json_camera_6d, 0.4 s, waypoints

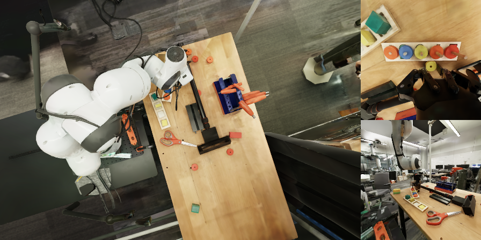R -11 -232 1074, 1 6 100, 17 -98 6, 35. Camera 1072, -1 -6 -100
{"arm": {"position": [-0.011, -0.232, 1.074], "rotation": [-0.985, -0.170, 0.016, 0.170, -0.984, 0.058], "gripper": 0.035}}

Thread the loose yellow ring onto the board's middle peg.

{"arm": {"position": [-0.011, -0.231, 1.074], "rotation": [-0.985, -0.170, 0.007, 0.170, -0.984, 0.059], "gripper": 0.001}}
